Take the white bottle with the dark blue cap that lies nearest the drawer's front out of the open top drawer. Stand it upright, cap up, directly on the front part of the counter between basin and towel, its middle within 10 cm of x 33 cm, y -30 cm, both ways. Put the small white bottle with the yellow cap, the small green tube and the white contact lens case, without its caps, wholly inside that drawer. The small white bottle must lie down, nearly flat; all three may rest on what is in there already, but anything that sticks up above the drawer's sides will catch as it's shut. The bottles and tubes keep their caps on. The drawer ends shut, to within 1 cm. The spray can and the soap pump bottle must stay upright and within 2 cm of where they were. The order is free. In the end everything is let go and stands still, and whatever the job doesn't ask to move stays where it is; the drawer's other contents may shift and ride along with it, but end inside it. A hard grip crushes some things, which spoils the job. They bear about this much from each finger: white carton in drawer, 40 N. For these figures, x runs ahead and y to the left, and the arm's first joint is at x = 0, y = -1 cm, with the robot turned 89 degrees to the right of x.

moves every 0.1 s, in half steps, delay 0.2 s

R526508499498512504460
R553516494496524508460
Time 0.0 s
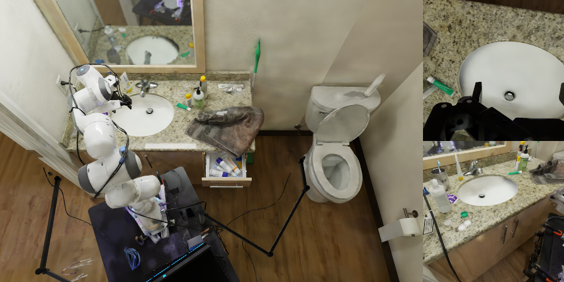C562 R375802459521598506403521489088e401725342

R601530489490548514461
R636542487488566521471
R661550481486578525480
R670552479485584528490
R668556473485586528500
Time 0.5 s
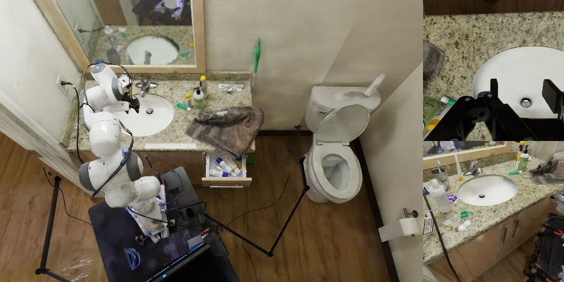C562 R390806459516599499402516510051e402725343

R664558471485588528500
R659562465485586528500
R657564461484582526500
R655568453486578525500
R652570448486576525500
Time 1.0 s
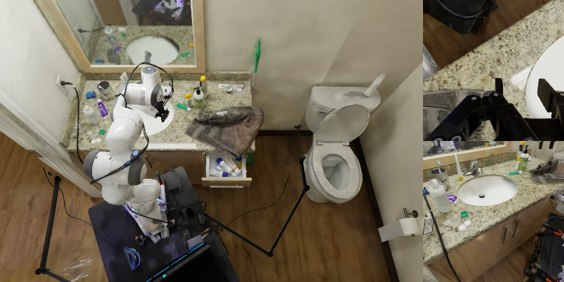C562 R424817453495599487419504559046e405725347

R648570443486574522500
R649572440488570521500
R648572438488566518500
R648574436490564517500
R649578433492560516500
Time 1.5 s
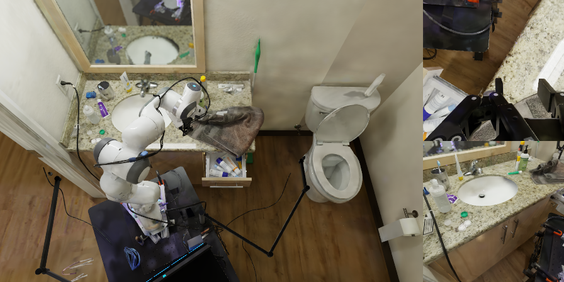C562 R453831439474595485454501589046e410725355

R650580427492556516500
R653582425492554516500
R653584422492552516500
R653586422489550515500
R652588421488548518500
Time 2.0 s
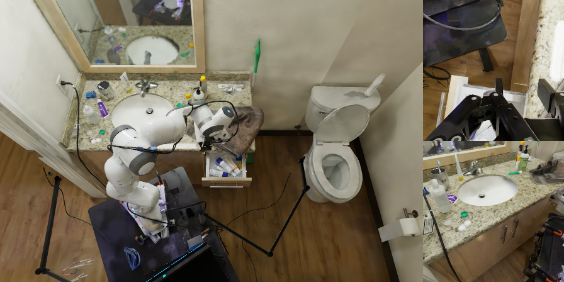C562 R482847421458591495495503600046e420731369

R635594431490542517500
R620602441492536516500
R582604466494522512500
R551602488496512508500
R525582507497504507500
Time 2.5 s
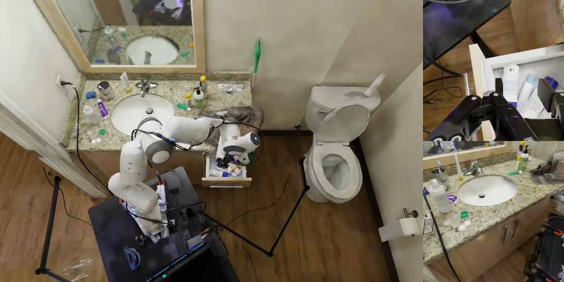C562 R505865405452587503523509597046e435742384

R514562517
R514534517
R517514513
R517500510
R517496510506500498500
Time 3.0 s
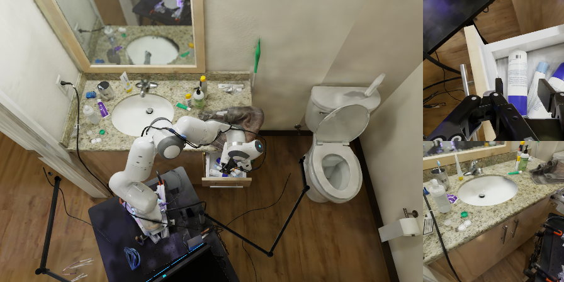C562 R506877405448586501524513596046e443751391

R513496508
R506500505
hold
hold
hold
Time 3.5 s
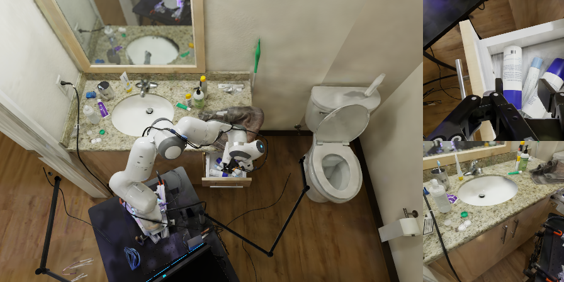C562 R509876406449586504524510596046e443752391

hold
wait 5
R484516502502502499500
R469536505
R451554508
R440568509502502496500
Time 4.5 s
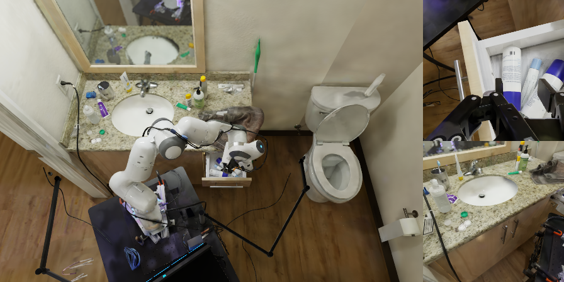C562 R508877406449586504525510596046e444752391

R434572508
R434570508
R445558502
R458550500498500497500
R472540498496500498500
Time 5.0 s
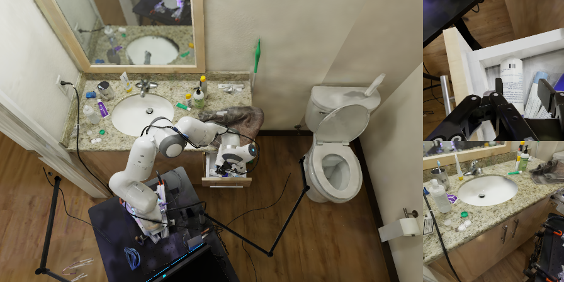C562 R498890409449586506526509596046e443754394

R480536497493502497500
R488534497492502499500
R489534495490502500500
R495536496487502502500
R502536499484502502500
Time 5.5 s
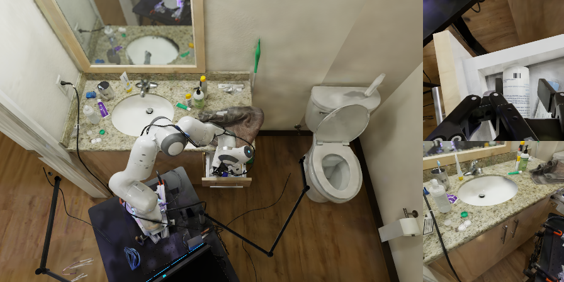C562 R494897408448586503525512596046e443757396

R504536499484502502500
R504534495482502503500
R501524494487502502500
R500512493490500503500
R497504492492500503500
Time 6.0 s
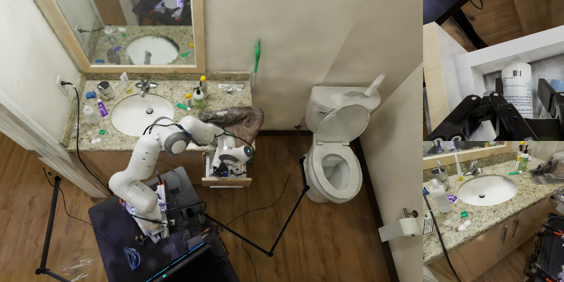C562 R495903409448585499526517595046e445761399

R497498492492500503500
R495496493492502503500
R494496492492502503500
R497494492494500502500
R497496492
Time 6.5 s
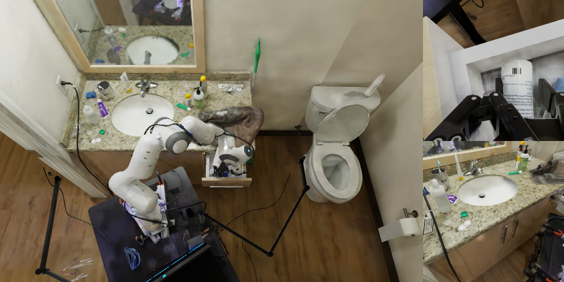C562 R495904409447585498526519595046e445763400

R498496494497500500460
R498496497497500500460
R498498497500500500460
R499498498500500500465
R497498500500500500465
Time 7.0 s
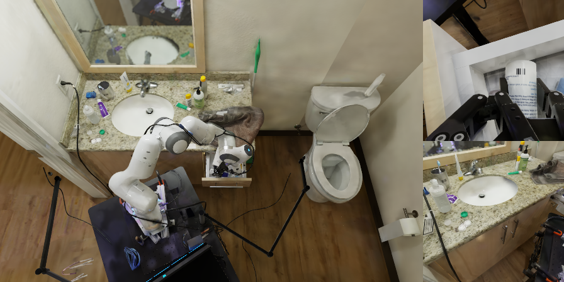C562 R495904408447585496526521594035e445763400

R497498500500500500466
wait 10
R501482502508500497490
R502466503514500495490
R502448506519500492490
R502436506523500491490
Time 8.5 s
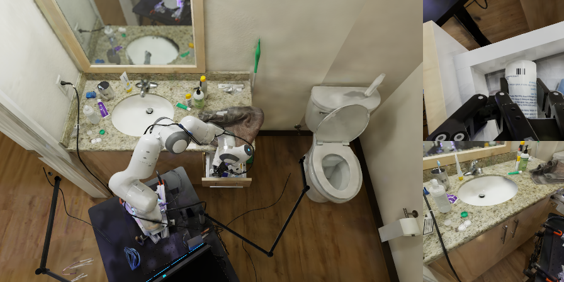C562 R495903408447585496526521594035e445762400

R500422507523500488490
R499414508522500486490
R485388513514498478490
R471366518506496471490
R444368532500494458490
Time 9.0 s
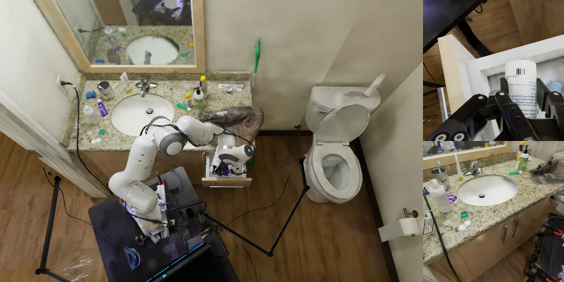C562 R495892408450586503527512596035e440752394

R423376548497494448490
R405398556495494442490
R394414558497494441490
R393424560499494440490
R398426561504494440490
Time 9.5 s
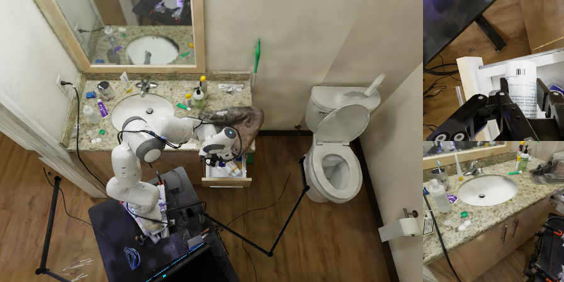C562 R487870413480597491524514596035e420733375

R402428563506494439490
R406426568507494441490
R406432572507494441490
R412436573504494440490
R416446568499494440490
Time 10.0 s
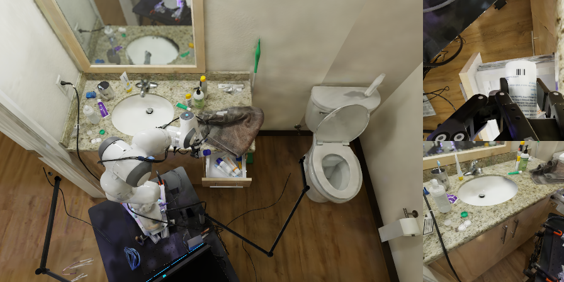C562 R470861422515598485523512597035e411725352

R417452567494494440490
R415462573494492440490
R411470581493492439490
R409480592495490437490
R405490605495490437490
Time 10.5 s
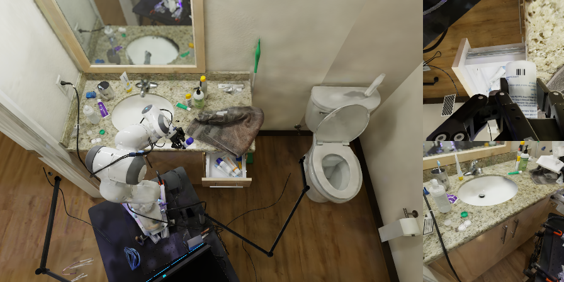C562 R450852433554582484521505598035e403725353

R404508610493490439490
R403524611492490441490
R424554594493494456490
R448578574493496470490
R476580552493500483490
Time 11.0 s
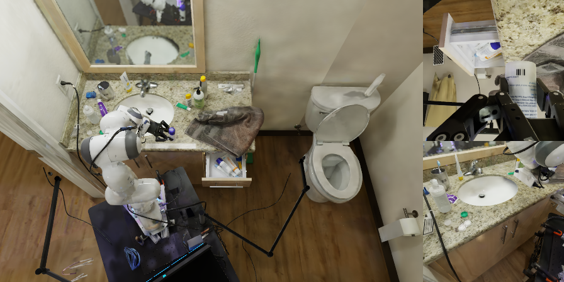C562 R434850445580558487516500599035e396727369

R491568536494500492490
R495542528
R495520523
R495506521
R494502519
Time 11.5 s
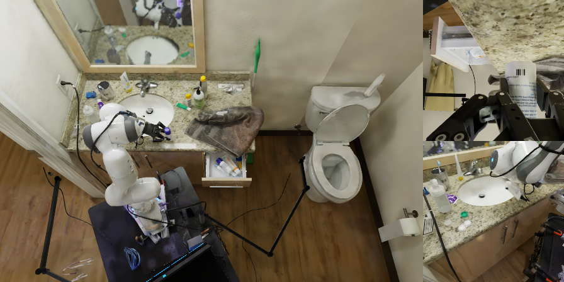C562 R430862451586549486516501599035e391735388

R495502513
R496504508
R497506502
R497504500
hold
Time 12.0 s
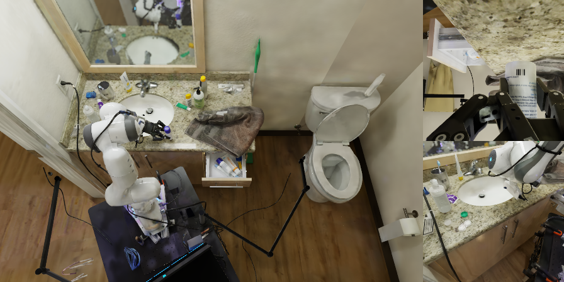C562 R429862453586550487516500599035e391736389

hold
hold
hold
hold
hold
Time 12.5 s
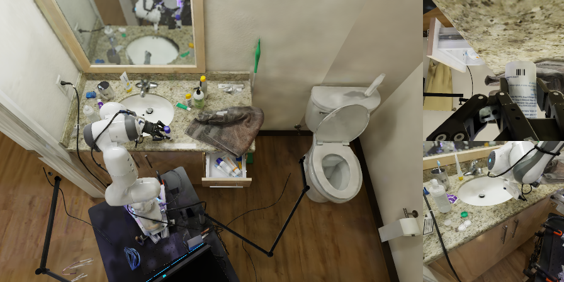C562 R429863454586549486515502599035e391736390

hold
R499514498
R500530500
R502538499
R500544500
R501542504
R499540508506502501490
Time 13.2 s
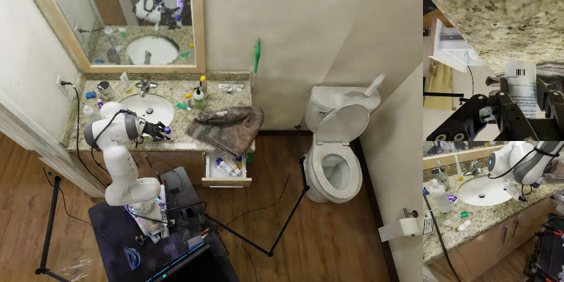C562 R429865452586549485515504599035e390737392

R500532510507500503490
R500524510507500503490
R500518510507500503490
R500514510508500501490
R499514508508500501490
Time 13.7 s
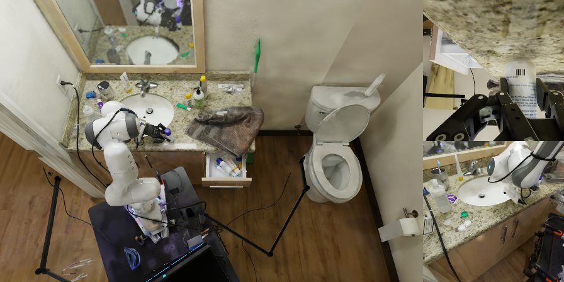C562 R429868452586548484516504599035e390739394

R500514507507500503490
R501514504506498501528
R502510503503498500528
R503506500503500500528
R502502499501500502519
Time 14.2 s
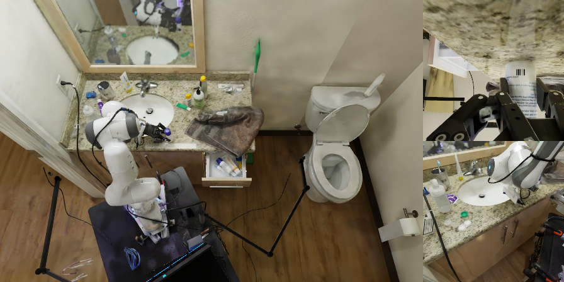C562 R429870453586549486515502599043e390739395

R500500500500500500510
hold
hold
hold
hold
